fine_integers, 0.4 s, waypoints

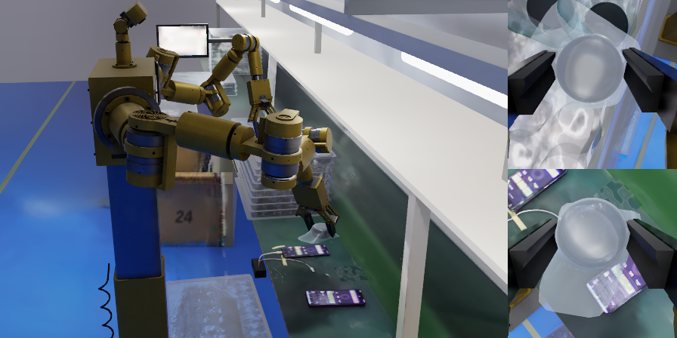R 499 -229 190, 33 38 -86, 76 -65 0, 55. L 446 484 265, 10 -32 -94, -95 -31 0, 56. Camera 83 -1766 958, 13 93 -34, 99 -14 0
49898,-22869,18975,-25762,-11943,-6993,5506,44611,48406,26545,23560,-17071,4111,5566

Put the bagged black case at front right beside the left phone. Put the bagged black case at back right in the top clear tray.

53159,-10246,13322,-25773,-11930,-7018,3845,44436,48956,26564,23607,-17042,4074,3821
